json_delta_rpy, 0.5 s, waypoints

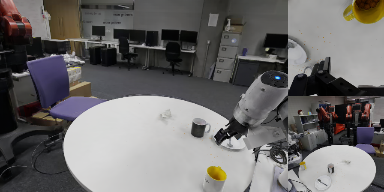R 288 185 251, 26 -34 -91, 56 82 -15, 88. Camera 202 876 676, 56 -74 -38, -78 -62 5

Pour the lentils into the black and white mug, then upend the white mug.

{"arm": {"position": {"x": 11.7, "y": 98.3, "z": -60.0}, "rotation": {"roll": -13.9, "pitch": -17.6, "yaw": -27.3}}}
